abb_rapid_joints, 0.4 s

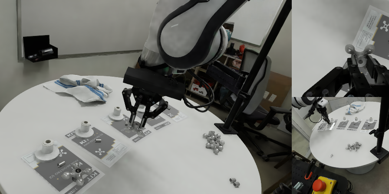R joints 6 43 -3 -111 6 156 62, 613 31 101, 3 3 -100, 89 45 4, 23. Camera 380 460 403, 43 -81 -41, -80 -55 25
MoveAbsJ [5.7,43.1,-3.1,-111.2,5.9,155.8,61.7], vmax, fine, tool0;
g_MoveTo 22.8;

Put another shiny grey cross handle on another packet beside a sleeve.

MoveAbsJ [9.2,55.0,-2.4,-97.2,2.1,152.1,58.3], vmax, fine, tool0;
g_MoveTo 0.0;
